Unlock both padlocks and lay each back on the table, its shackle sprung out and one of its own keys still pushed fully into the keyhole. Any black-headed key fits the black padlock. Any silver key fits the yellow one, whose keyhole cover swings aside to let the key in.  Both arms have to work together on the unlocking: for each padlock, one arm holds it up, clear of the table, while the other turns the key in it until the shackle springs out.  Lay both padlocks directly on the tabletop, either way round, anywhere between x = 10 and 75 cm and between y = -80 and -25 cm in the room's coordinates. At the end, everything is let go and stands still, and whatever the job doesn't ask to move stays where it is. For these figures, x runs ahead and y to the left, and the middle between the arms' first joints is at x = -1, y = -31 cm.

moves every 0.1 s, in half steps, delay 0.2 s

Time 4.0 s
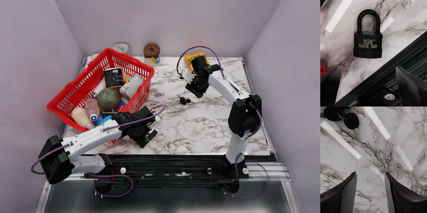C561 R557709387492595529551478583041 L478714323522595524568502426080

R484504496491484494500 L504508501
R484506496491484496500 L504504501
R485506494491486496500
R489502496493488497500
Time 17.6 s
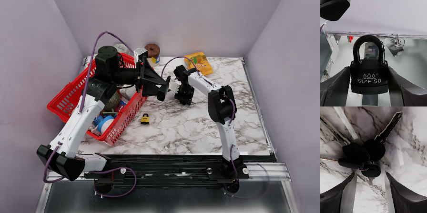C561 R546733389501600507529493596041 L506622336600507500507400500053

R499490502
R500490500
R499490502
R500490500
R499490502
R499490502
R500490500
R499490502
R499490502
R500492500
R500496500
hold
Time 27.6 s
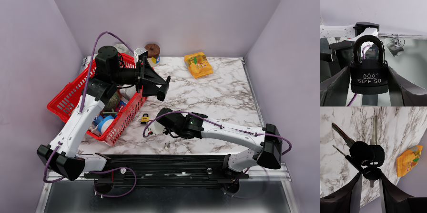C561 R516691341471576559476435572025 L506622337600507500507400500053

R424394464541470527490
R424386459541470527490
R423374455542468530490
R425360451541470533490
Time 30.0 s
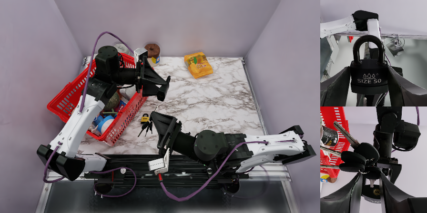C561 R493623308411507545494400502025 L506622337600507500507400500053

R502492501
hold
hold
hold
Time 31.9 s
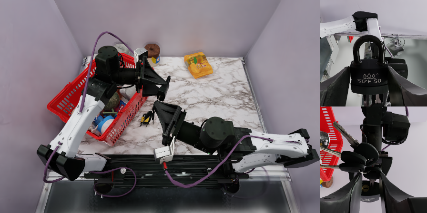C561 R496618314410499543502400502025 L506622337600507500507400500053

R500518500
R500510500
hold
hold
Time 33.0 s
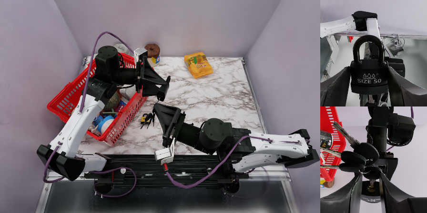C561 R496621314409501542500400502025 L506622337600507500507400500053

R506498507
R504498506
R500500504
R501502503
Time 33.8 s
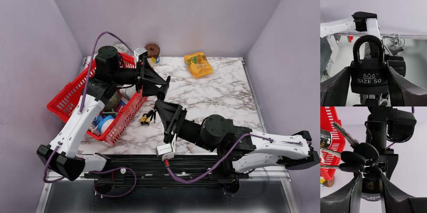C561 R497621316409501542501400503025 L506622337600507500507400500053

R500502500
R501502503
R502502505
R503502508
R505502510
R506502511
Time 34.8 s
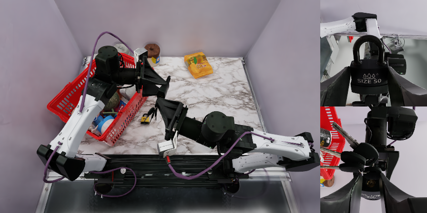C561 R498621319409500542501400503025 L506622337600507500507400500053

R505502510
R506502513
R506502513
R505502515
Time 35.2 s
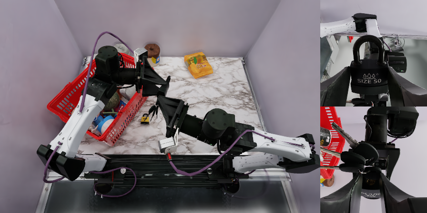C561 R499621321409501542501400503025 L506622337600507500507400500053

R506502517
R507502520
R508502523
R509500525501506498490 L500498496
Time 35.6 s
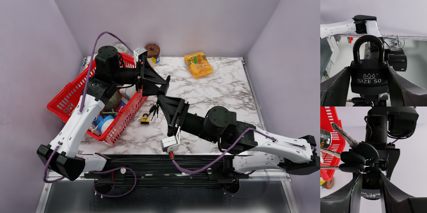C561 R499621321408501539501400504025 L506622337600507501507400500053

R511502528501508498490 L500498496
R512500530501510498490 L498498493
R512500529501510498490 L499496491
R511500526501512498490 L500496489
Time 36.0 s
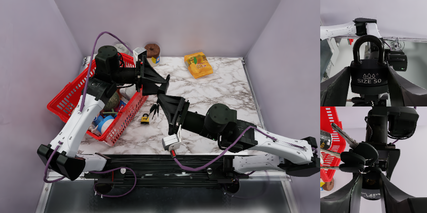C561 R499621322407501537500400504025 L506622338600508502508400501053

R512500524501512498490 L500496489500506500490
R512500524501514498490 L500496489500506500490
R512500524501514498490 L500496489500506500490
R512500524501514498490 L500496489
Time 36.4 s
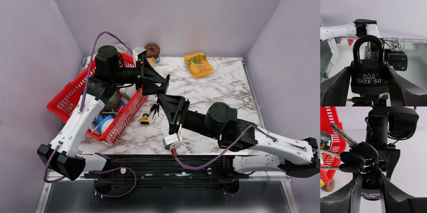C561 R499621323407501536500400504025 L506623339600508503508400501053

R512500524501514498490 L500496489
R510498523501512498490 L498494488
R511496521502512501490 L499494487
R500500500500500500490 L497492486
R500500500 L497490486
L497490486
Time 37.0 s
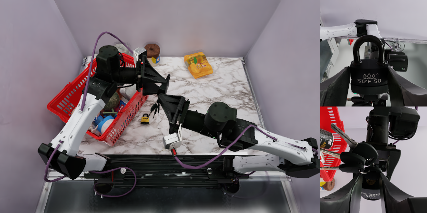C561 R499622323407502536499400504025 L506623339600508502508400502053

L497490486
R506500513 L497490486
R509500525 L497490486
R512500530 L497490486
R513500533 L497490486
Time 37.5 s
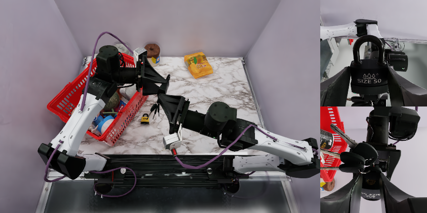C561 R499622323406503535499400504025 L506623339600508502508400502053

R511500528506508513490 L497488481503506497490
R511498528511512528490 L497486480503508497490
R509498525514514540490 L497486480503508497490
R509496527515516543490 L498486478503508497490
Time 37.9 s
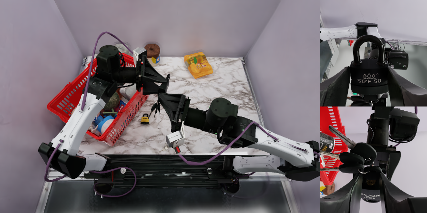C561 R500622324405501531501400504025 L506624340600509503509400503053

R508494524515516544490 L496484477503508497490
R508492524514516546490 L496482477504508495490
R508490524513516548490 L496482477504508495490
R508490524513516548490 L496482477504508495490
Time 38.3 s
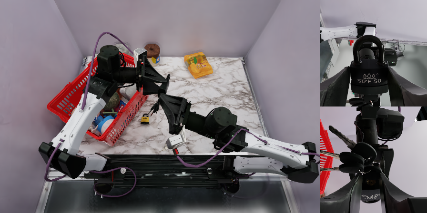C561 R500623324407480530520402496025 L506624340600509503509400503053

R507490526513516550490 L496482477504508495490
R508490524513516550490 L497482475504508495490
R510492523508514540490 L497482475504508495490
R513492520502512527490 L498482473506508496490
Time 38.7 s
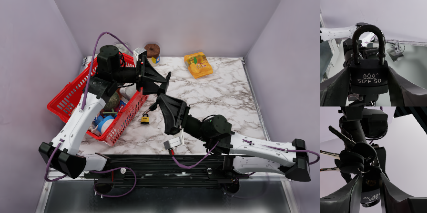C561 R499623325414458529540409489025 L506624341600509504509400503053

R516494519499512514490 L498482473506508496490
R515496521496512509490 L498482473506508496490
R515496521491512496490 L500482474506508496490
R516496519486510481490 L498482473506508496490
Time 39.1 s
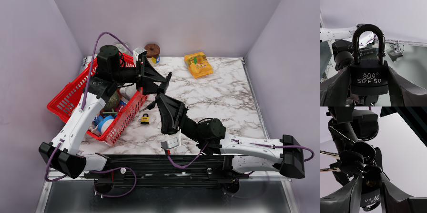C561 R499622325419448528549414485025 L506624341600509504509400504053

R516496519482510469490 L498482473506508496490
R515498521479510461490 L497482475506508496490
R515498523478512459490 L496482477506506496490
R515498523478512457490 L495482479506506496490
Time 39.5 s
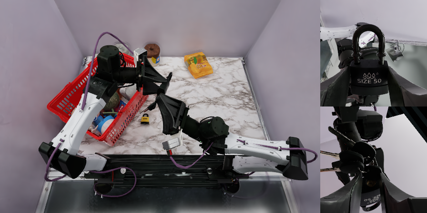C561 R499622324414457528542410488025 L506624340600509503509400504053

R512498518480512458490 L495482479506506496490
R513498511480512458490 L495484479506506496490
R513498511486514469490 L495484479506506496490
R510496506486514469490 L495484479505506498490
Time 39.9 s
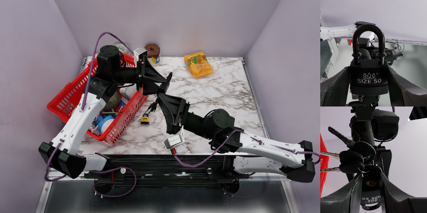C561 R499623324407479530521402496025 L507624340600509503509400503053

R509496504487514467490 L494484483505504498490
R509496506489514472490 L493484486505502498490
R510498508495512481490 L494486487
R511500511497512490490 L495490491
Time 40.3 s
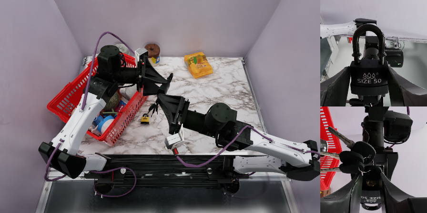C561 R499622323405496531505400502025 L507623339600509500509400503053

R510500513498512495490 L495490491
R510498513500512496490 L494490493
R510498513500512496490 L494490493
R512498513500512496490 L494490493
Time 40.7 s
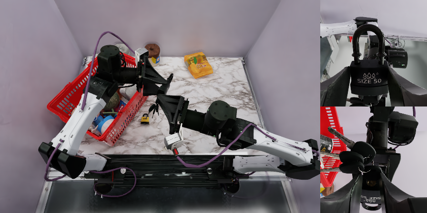C561 R498622323405501531501400504025 L507623338600509500509400502053

R512498513500512496490 L494488493
R510498513499512497490 L494488493
R509490514499512497515 L494490493
R509482514499512497515 L494488493
R514482508499512497514 L494488493
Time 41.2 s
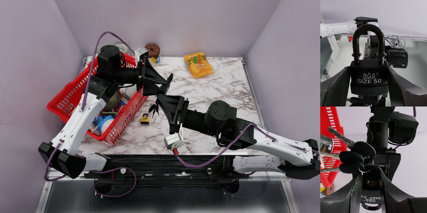C561 R498622323405501531500400504025 L507624338600509500509400502053

R515488495499506497500 L496490500
R533490481501508498500 L496490500
R548490472501506498500 L497492501
R548490472 L499492504
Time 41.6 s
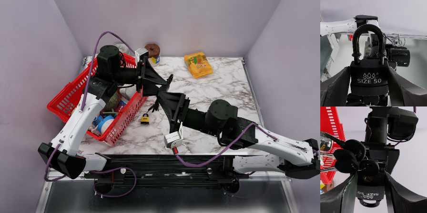C561 R499621323406502534500400504039 L506623337600508498508400501053

R545496473 L505504509502496501490
R528508466 L512516520501494503490
R509522454499490491500 L518528531500490504490
R500526451498486488500 L521534534500490506490
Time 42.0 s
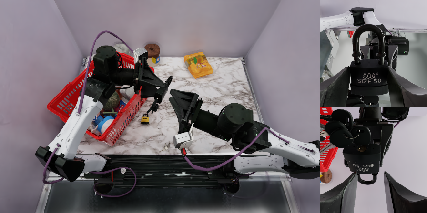C561 R509616323409498542504400503039 L505620333600507495506400498053

R496528455498486488500 L522536537500488506490
R493528458498486488500 L521538540499488508490
R493528458500486489500 L522540543497486507490
R493526458500484489500 L521542545496486509490
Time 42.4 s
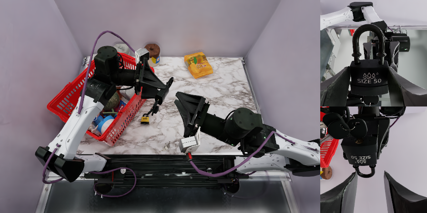C561 R513616320410498543504400503039 L506621332600507493506400495053

R493526457500484489500 L523542546496486509490
R489526461500484489500 L522542547496484509490
R482526465500484489500 L521540549494484509490
R478526470500484489500 L521538551495484507490
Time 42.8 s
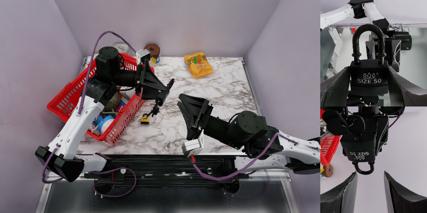C561 R515616318410498544504400504039 L506621331599507492507400494053

R478526470500482489500 L520536553493484506490
R476526469500482489500 L520536553493484508490
R475526466500480489500 L520536553493484508490
R478522470501482492500 L518534548495484507490
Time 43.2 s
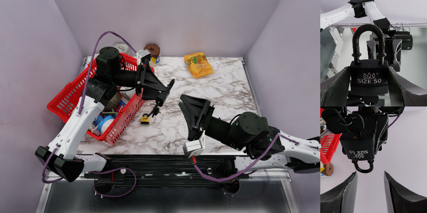C561 R516616317411498545504400504039 L507622331599508492507400493053

R481518477500486494500 L512524535496486505490
R488512487501492496500 L504512517499492502490
R494502493 L500506504
R497498497 L500506500
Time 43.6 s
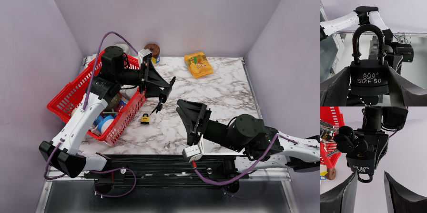C561 R513619314408502539500400504039 L509626337599510498510401497053

hold
L499498497
L498494495
L498492495
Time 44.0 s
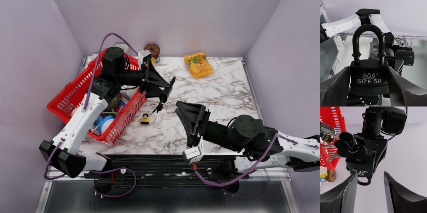C561 R513619313407502538499400503039 L509627338599511499511401498053

L498494495
L498494495
L498496495
L498496495
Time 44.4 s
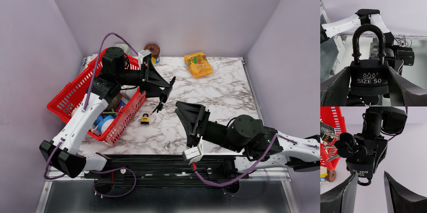C561 R512620313407503538499400503039 L509627338599511499511401497053

L498496495
L498496495
L498496495
L500498496
L499498497
hold
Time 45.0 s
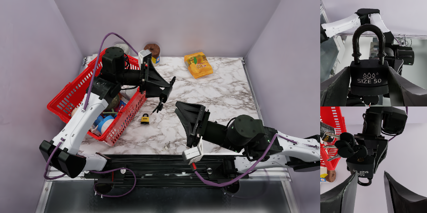C561 R512620313407503538498400503039 L509627337599511498511401497053

hold
R500494504496502505500 L514526497506502507490
R501490509491504505500 L530552495513506511490
R502488512488506508500 L542576493517508517490
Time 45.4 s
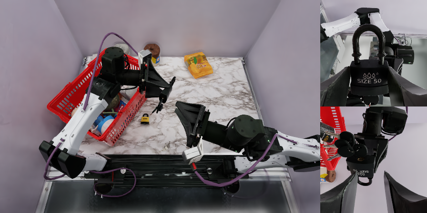C561 R512619313407502538499400503039 L509626337599510498510401496053

R503480519482512512500 L545598494517508522490
R508470523476514518500 L544616502517506528490
R513460527473518524500 L543626504516506530490
R515464523476516523500 L533604509511502526490
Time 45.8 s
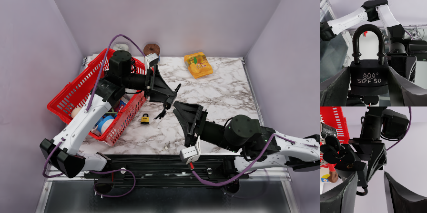C561 R511620314408503539499400507039 L514632332599514492513402484053

R516466526476518523500 L528602500514504525490
R515468527473518524500 L524602492516508526490
R515464527473520526500 L527608485519512527490
R515466527473518526500 L528618479521518530490
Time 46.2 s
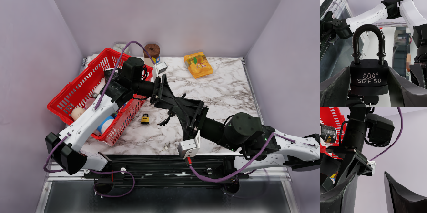C561 R511617316410500544508402516039 L518644330596524489521405475053

R516468526475516525500 L524624477520518531490
R515474521479514520500 L517614479519518529490
R517478517485510516500 L515614474523520528490
R514482514491508512500 L514612471526524527490
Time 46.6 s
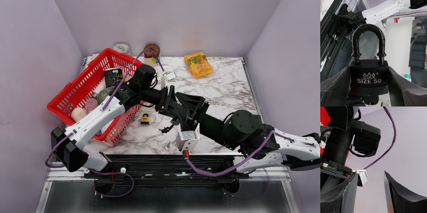C561 R511614319413497550517405525039 L523656325592535483527411462053

R513484511492506510500 L510596476523520524490
R513486510494506509500 L510598476525524525490
R513486510494506509500 L510600476529526524490
R512488509495504507500 L513602473534530524490
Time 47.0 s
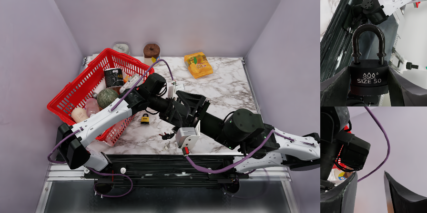C561 R512613319414496552521406528039 L525668320586545478529420448053

R509490506 L516602470537534525490
R506492502 L516596476538534524490
L517590485541534522490
L520576493544534519490
